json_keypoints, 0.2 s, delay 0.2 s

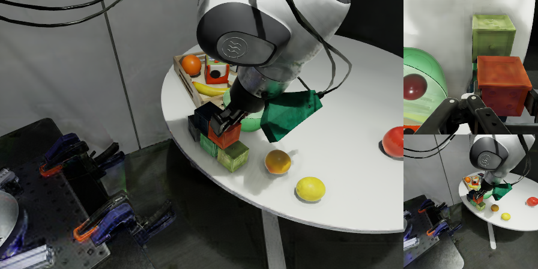R 484 -111 110, -1 36 -93, -100 2 2, 51. Camera 158 -384 511, 47 52 -71, 74 -67 1
{"arm": {"points": [484.7, -154.7, 221.5, 519.1, -112.1, 109.0, 448.0, -110.8, 110.2]}}

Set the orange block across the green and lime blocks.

{"arm": {"points": [488.0, -152.9, 209.8, 504.8, -109.0, 98.2, 472.7, -108.2, 98.3]}}
